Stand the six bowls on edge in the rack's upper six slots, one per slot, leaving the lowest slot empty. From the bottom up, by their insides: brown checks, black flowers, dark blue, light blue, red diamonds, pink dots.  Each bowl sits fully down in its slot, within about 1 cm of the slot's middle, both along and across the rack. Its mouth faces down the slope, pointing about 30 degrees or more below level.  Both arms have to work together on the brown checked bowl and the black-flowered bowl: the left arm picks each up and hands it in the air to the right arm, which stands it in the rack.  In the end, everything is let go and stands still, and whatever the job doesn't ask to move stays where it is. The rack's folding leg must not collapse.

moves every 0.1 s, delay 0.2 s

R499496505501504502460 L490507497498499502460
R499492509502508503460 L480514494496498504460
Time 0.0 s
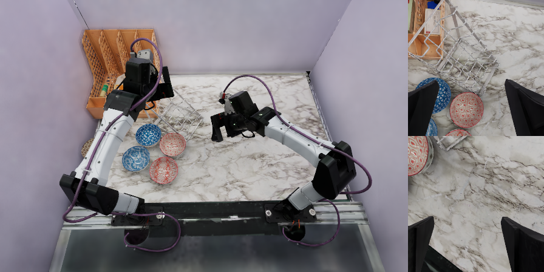C560 R518698365448575539580528553092 L460658388510552585598478502091

R498487514504513506460 L469521490494497506465
R497482519506516507487 L460522487494496507493
R496477524508518509491 L458518484495497507500
R496474526509519510500 L460516483496499507500
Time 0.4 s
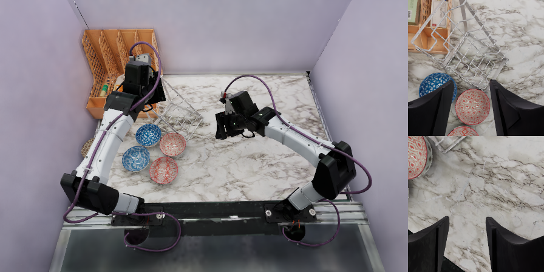C560 R518698365449575542583529548047 L455664387505558581598482507049

R495471527510520511500 L462516484496500507500
R495468527511520511500 L463518484495500508500
R494466527512520512500 L463520485495500508500
R494464527512520512500 L463520484495500508500
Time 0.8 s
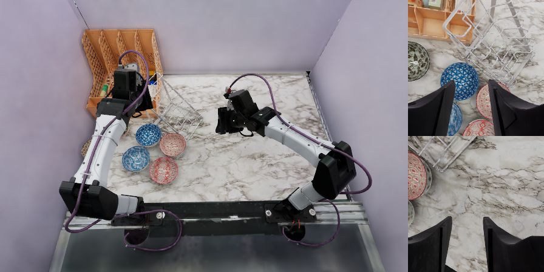C560 R518696370453572550588531537044 L443671384498563578598488513047

R493462527513519513500 L463520484495500508500
R494460527513520513500 L463518485495500508500
R494459528514520513500 L464517486496500508500
R494457528514520513500 L463517487496500508500
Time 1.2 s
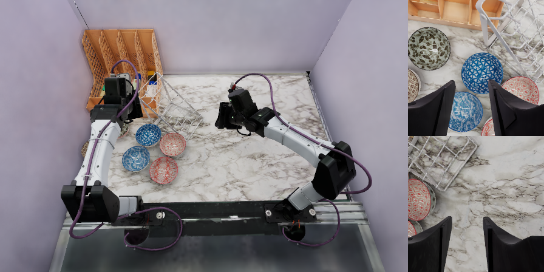C560 R517694375459567561591535523044 L431680379490569572598496518047

R494456528514520514500 L463517487496500508500
R494455529514520514500 L463515489497500508500
R494458529514520514500 L463515490497500508500
R494459530514521514500 L463516491497501508500
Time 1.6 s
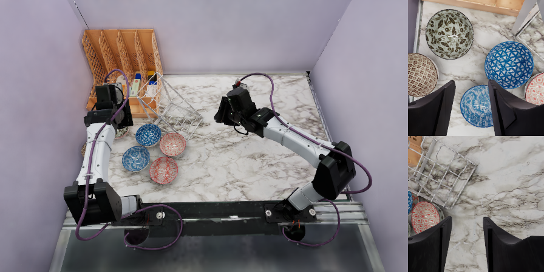C560 R517689380466561572591540510044 L419688373483575564598504521047

R495462530514522514500 L463516492497501508500
R495465528512520513500 L468513495498501507500
R497463529513522514500 L470515495498501507500
R497460531514524515500 L470518496497501507500
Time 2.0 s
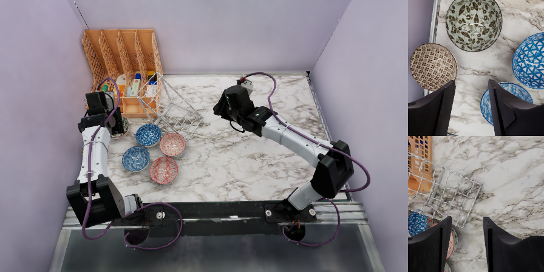C560 R516683386475551582588548496044 L406696367475579557596513525047

R498459532516527517500 L470519496497501507500
R498459532516528517500 L472517497497500507500
R499461532516529518500 L477511499498501507500
R500462531517529518500 L481506501499501506500
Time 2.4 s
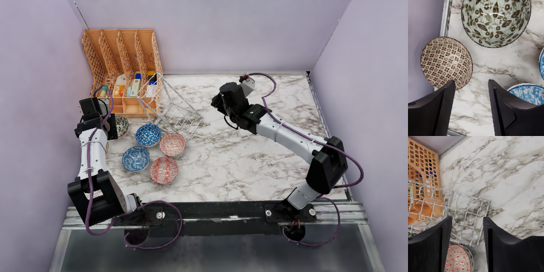C560 R515678393488543590581557484044 L398703363470580551595519525047

R500466530517528518500 L486502502501501505500
R500470527516527517500 L489500503501500504500
R500473521514521514500 L492499503501500503500
R498478517511515510500 L493497503501500503500
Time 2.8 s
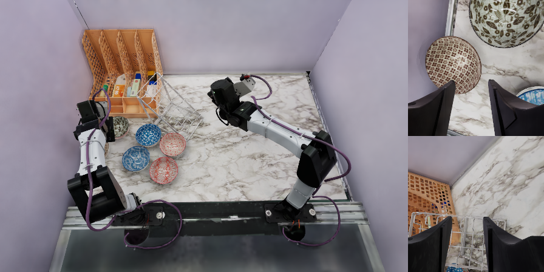C560 R514674401505533594568568473044 L395706363469581550595522524047

R497482512509509507500 L494497503
R495483511507506505500 L494497503
R493486510506504504500 L495497503
R493487510506504504500 L496498502
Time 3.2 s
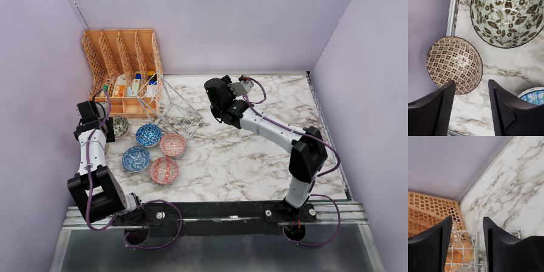C560 R513672405515527595560574469044 L394706363468580550594523524047

R492488509505503504500 L497498501
R493488509505503504500 L498499501
R494486507505503503500
R496485505505503503500
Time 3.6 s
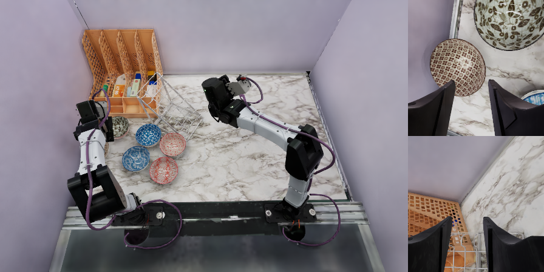C560 R511673407516527595559575469044 L393706363467580550594524524047

R497484504505503503500
R498484504505503503500
R498484503505502503500
R498485503505502503500
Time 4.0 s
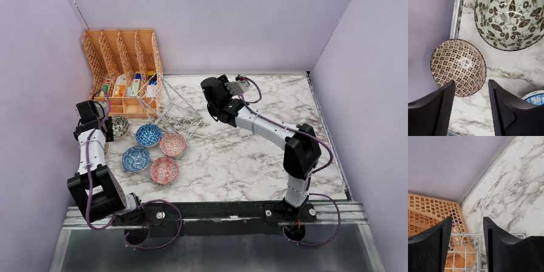C560 R510674408516527595559575469044 L393706363466580550594525524047

R498487503504502503500
R498490502503502502500
R499495501
hold
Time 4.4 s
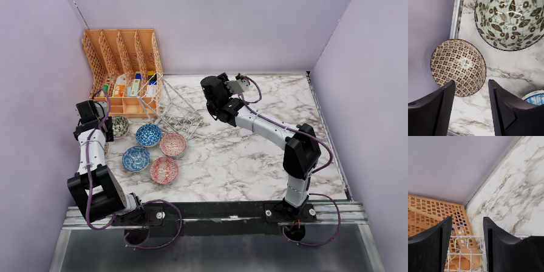C560 R510671409517524596556577471044 L393706363466580550594525524047

R501503500
R500503500
R500503500
R500503500
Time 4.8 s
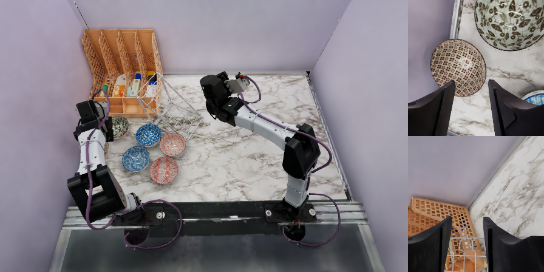C560 R509669409517523596555578471044 L393706363466580550594525524047

R501503499
R501502499
R501502499
R500502499
hold
hold
hold
R501502499
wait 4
L501509500
L502517500
L502528501
L504539499
L504544498
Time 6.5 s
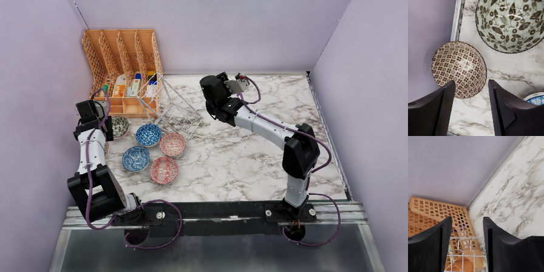C560 R509670409518523596556578471043 L393706364466579551594525524047

L504541499
L503538502
L502538502
L502532502
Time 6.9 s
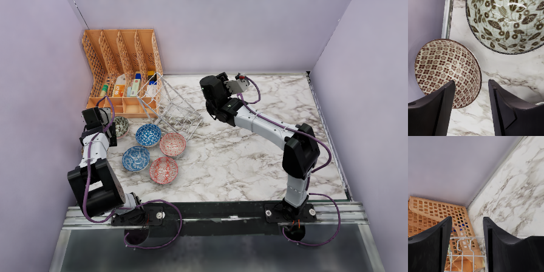C560 R510670409518523596556578471043 L393717363467580549594525524047

L503526501
L503515502502500501460
L504509501502500500460
L505508498501500500465
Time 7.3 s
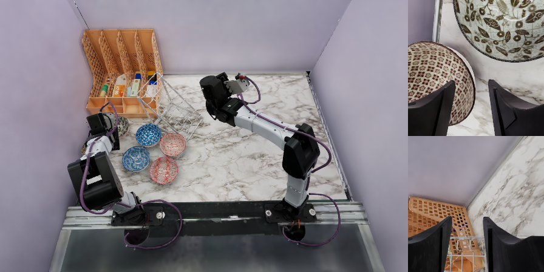C560 R510670409518523596556578471043 L392726364466580550594525524041

L505509496500500499494
L506509496500500499495
L506509495499500499495
L506508495
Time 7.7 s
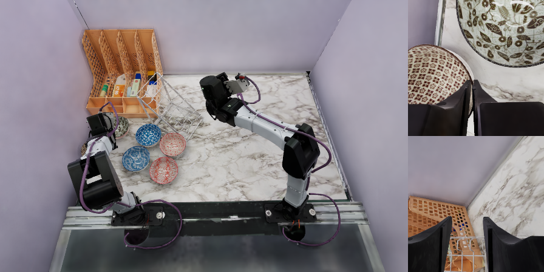C560 R509670409518523596556578471043 L392726365465579551593526525005

L505492494
L505476493
L513465493501502505496
L521454494504504512496
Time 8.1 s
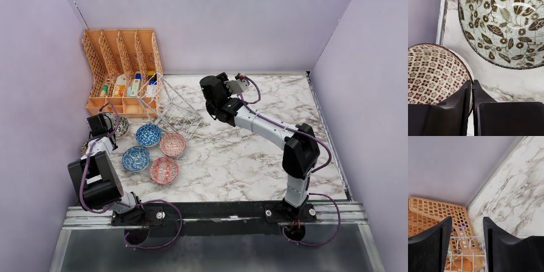C560 R509670409517523596556578471043 L392726365464578551593526525005

L530448502510507520496
L533453503512507524496
L533466499510505524496
L530472501510503524496
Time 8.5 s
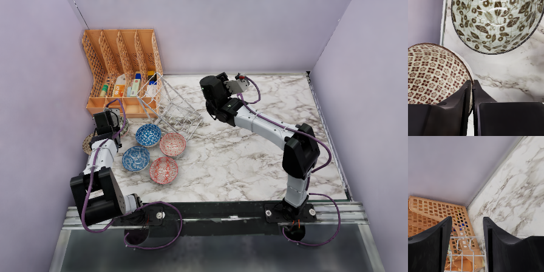C560 R509670409517523596556578471043 L400715365462573558592533519005

L518474503510500520496
L518471507513500519496
L521470507515500519496
L520471506515500517496
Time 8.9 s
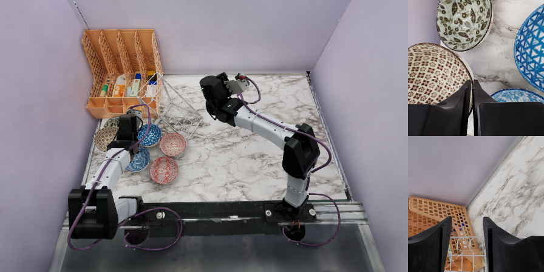C560 R509670409517523596556578471043 L414711365458563565587549509005

L527472507515501517496
L526471506516500517496
L526473505515499517496
L531478504513501517496
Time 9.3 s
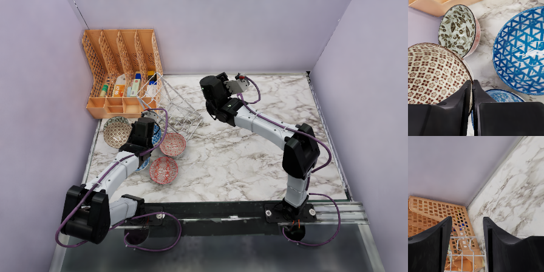C560 R509670409517523596556578471043 L424707367456551574580560507005

L530480503512500517496
L532480501512500518496
L520481500511498514496
L520482499510497514496
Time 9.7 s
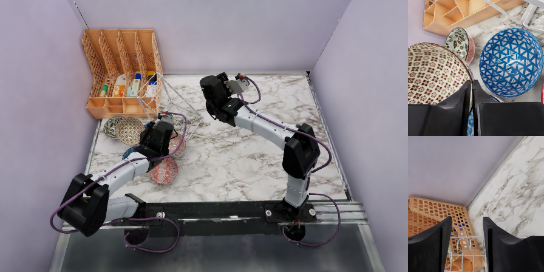C560 R510670409517523596556578471043 L437704369456538582572569506005

L522481499510497514496
L531483498510499516496
L527483499509500512496
L528478501510498510496
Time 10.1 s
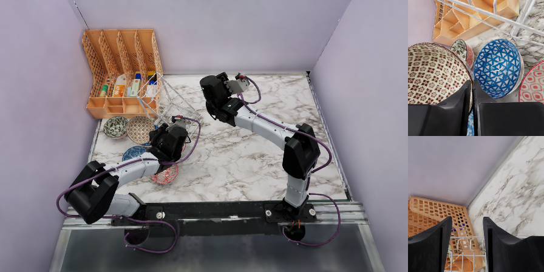C560 R510670409517523596556578471043 L447704370457528586564577507005

L529476502510497510496
L537477502510498511496
L531479501508499509496
L530479502507498508496
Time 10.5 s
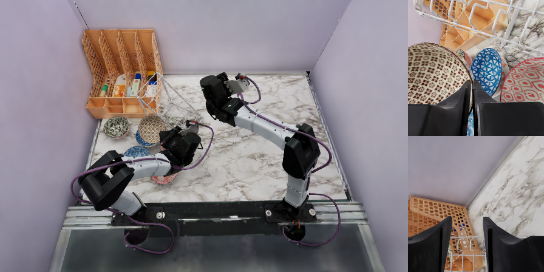C560 R510670409517523596556578471043 L455704370458520589557582508005

L530478504507496507496
L539480506507497508496
L531484503505497507496
L530486507504497507496
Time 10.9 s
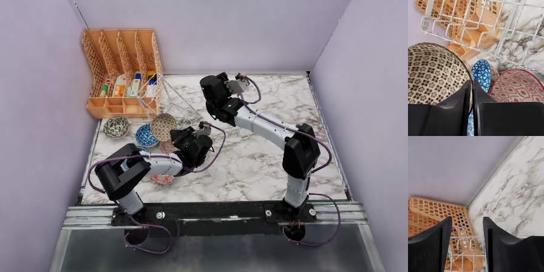C560 R510670409517523596556578471043 L469702372461513591550586510005

L528485513504496506496
L535486519505497506496
L527488514503498505496
L524488518503498505496
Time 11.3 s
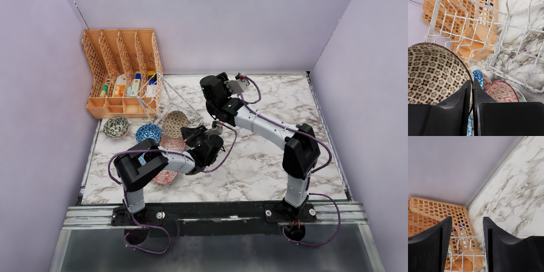C560 R510670409517523596556578471043 L479702376461508592546588511005

L524486523504498503496
L529487532505498503496
L522490525503499503496
L517489528503499503496
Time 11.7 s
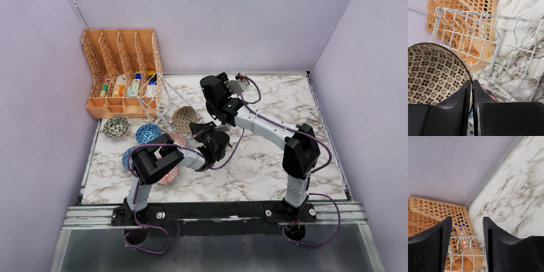C560 R510670409517523596556578471043 L488703382462504592542590514005

L516486533504499503496
L522485542505499502496
L517489534504500503496
L517488534504502504496
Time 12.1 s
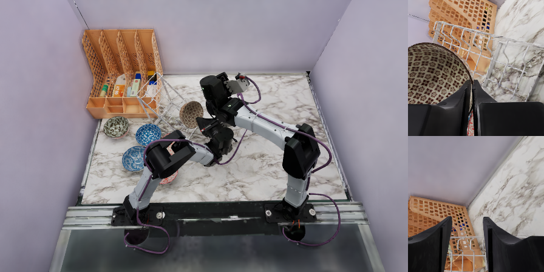C560 R510670409517523596556578471043 L495703390459500591541590518005

L519485536505503504496
L524482542506503504496
L520484536505504504496
L518483530505504506496
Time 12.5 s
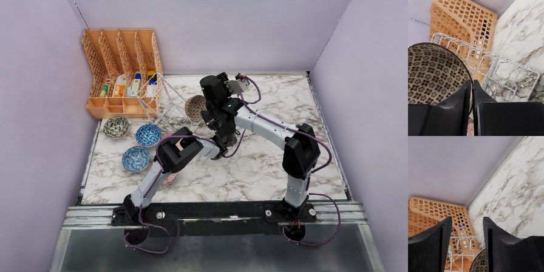C560 R510670409517523596556578471043 L499704400458497591540589522005

L516482526505504506496
L518480525505504505496
L516480523505505505496
L513480521504505505496
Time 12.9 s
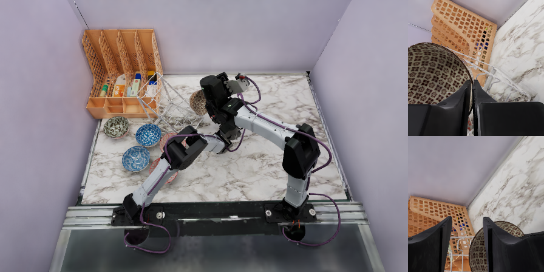C560 R510670409517523596556578471043 L504704408457493590538589525005

L511480519504505504496
L511481518504505504496
L511483517504505505496
L511483517504505505496
